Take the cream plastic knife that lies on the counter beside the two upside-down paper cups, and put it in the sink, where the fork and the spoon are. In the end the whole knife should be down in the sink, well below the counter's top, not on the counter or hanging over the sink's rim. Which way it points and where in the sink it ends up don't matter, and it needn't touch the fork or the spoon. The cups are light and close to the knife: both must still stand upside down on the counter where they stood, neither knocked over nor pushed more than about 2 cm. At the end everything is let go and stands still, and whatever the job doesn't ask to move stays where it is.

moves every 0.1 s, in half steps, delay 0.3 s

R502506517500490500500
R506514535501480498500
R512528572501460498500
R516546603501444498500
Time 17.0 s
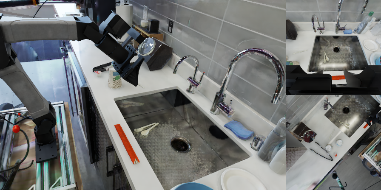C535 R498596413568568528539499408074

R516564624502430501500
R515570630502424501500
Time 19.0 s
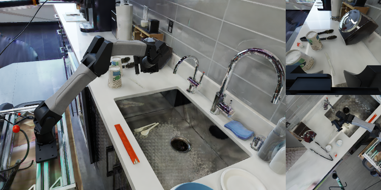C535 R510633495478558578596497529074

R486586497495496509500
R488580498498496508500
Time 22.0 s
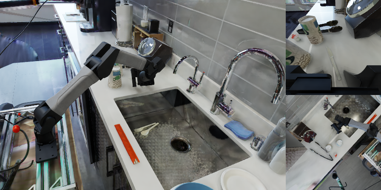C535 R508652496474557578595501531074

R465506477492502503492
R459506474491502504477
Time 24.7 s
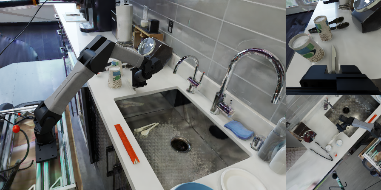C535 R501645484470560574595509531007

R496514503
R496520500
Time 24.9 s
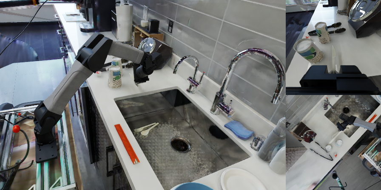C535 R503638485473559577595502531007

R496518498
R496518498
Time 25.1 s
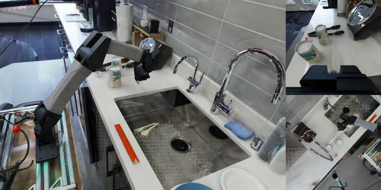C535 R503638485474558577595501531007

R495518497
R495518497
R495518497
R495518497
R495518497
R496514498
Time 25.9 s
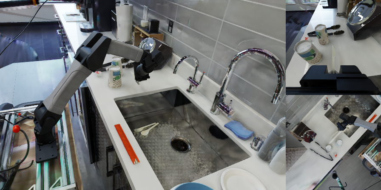C535 R503639485474559577595502531007

hold
hold
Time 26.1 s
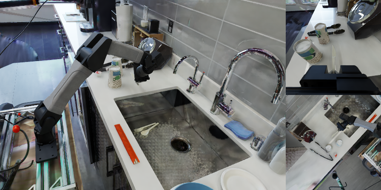C535 R503640485473559576595503531007

hold
hold
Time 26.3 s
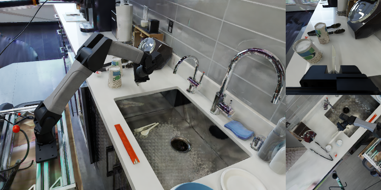C535 R503640485473559576595503531007

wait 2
R511496479500504500494
R521496455502506501494
R544492412502512501494
R569480378504518497494
R583464354505520494494
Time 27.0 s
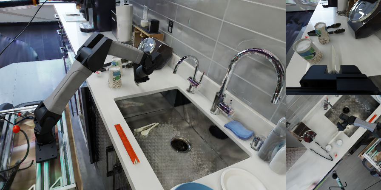C535 R502642483472560575595505531007

R584452348509520491494
R576452355510516489494
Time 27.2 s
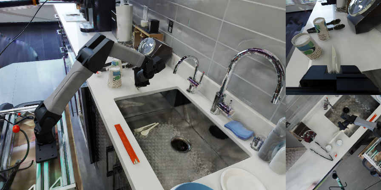C535 R507646474475561575596508525007

R566464361511512492494
R562482365510510494494
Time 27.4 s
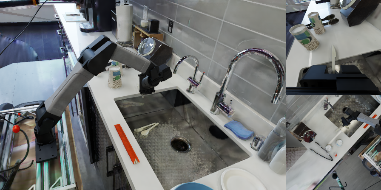C535 R515646460482562577598507517007

R561496367509510496494
R564526378509510496494
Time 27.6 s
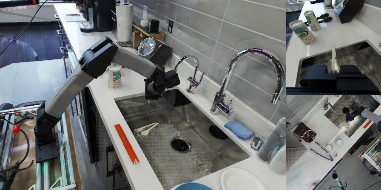C535 R522645448488561578599506511007

R559558387508508497494
R539598417506504501494
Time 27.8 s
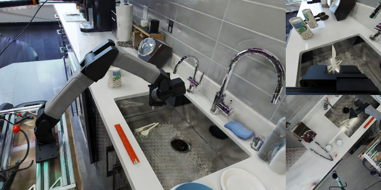C535 R527645436493561579600505506007

R527620444507498499494
R521624468506496497494
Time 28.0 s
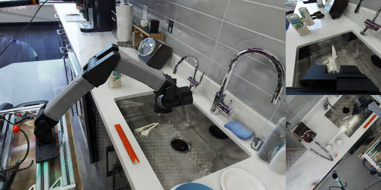C535 R534651422498560580600504500007

R526620484507494490494
R534604491507496486494
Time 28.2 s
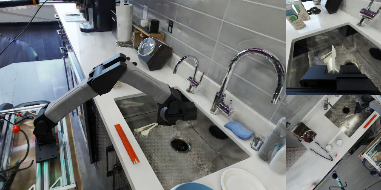C535 R534660417497561579600507498007

R540594492508498484494
R541574495508500484494
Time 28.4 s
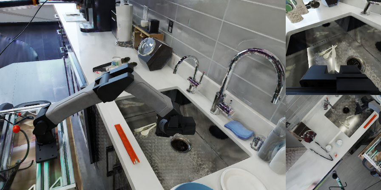C535 R533673416493561579599511500007

R538562497508500484494
R531542501507500486494
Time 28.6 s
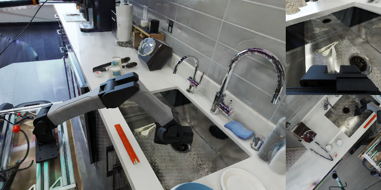C535 R533682415493561579599510501007

R530530502507500486494
R529512504507500488494
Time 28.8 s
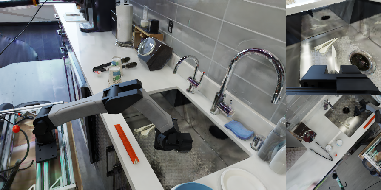C535 R534690414493561579600509501007

R528498503508500489494
R525490504507500490494
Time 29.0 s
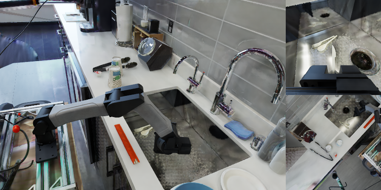C535 R534694414494561579600508501007

R521492502506500492494
R519492503506500492494
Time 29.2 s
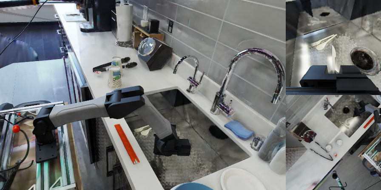C535 R535694414495560579600507501007

R517492502506500492494
R513494500505500494494
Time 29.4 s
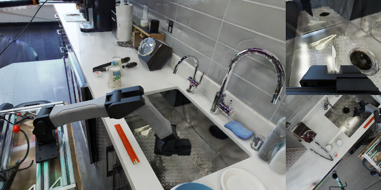C535 R535694415495560580600506501007

R509494500
R505498498
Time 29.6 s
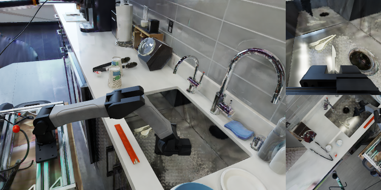C535 R536694415496560580600505502007

R502498501
hold
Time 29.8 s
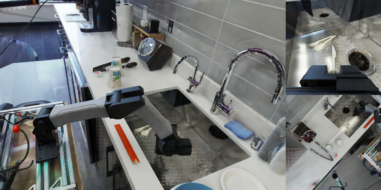C535 R537694415497559581600503502007

hold
hold
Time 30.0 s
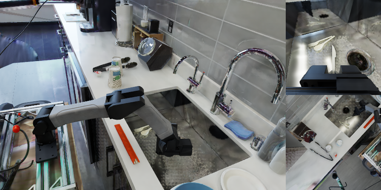C535 R538693415497558581600503501007

R497500501499500502526
R497500501499500502526
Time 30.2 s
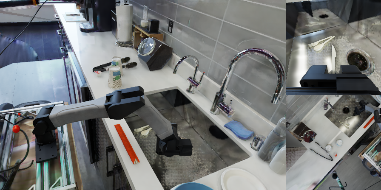C535 R538693415497558581600503501007

R498498499499500502523
hold
R499478497
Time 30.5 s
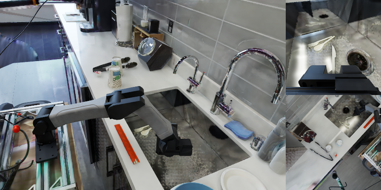C535 R538693415497558581600503501032

R496458495
R497418485499502502506
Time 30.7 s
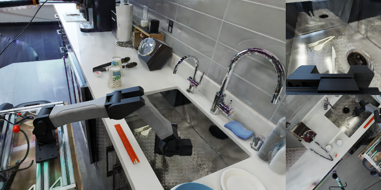C535 R538693415498558581600502501033

R501378476497504501506
R506338463496506498508
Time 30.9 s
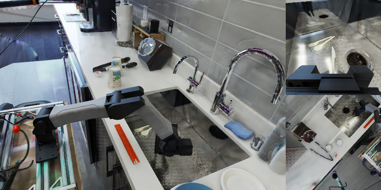C535 R537693415497558581600503501033

R513314453495508493500
R509316448492510494505
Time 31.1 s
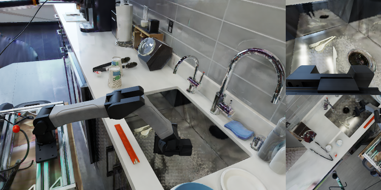C535 R536690414495558581600507501039

R495332445489510499500
R484374453488508505500
